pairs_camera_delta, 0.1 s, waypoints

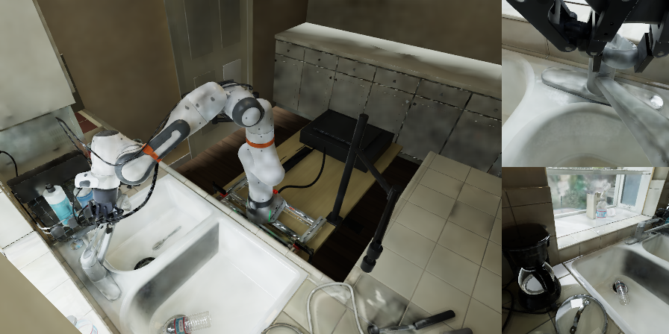R -512 214 1028, -17 93 32, -92 -26 28, 37. Camera 1001, 0 -75 -66

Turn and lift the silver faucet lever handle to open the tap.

position x=-12 y=-4 z=-2 rotation rx=-0.1 ry=-5.0 rz=-5.6 grip=-36
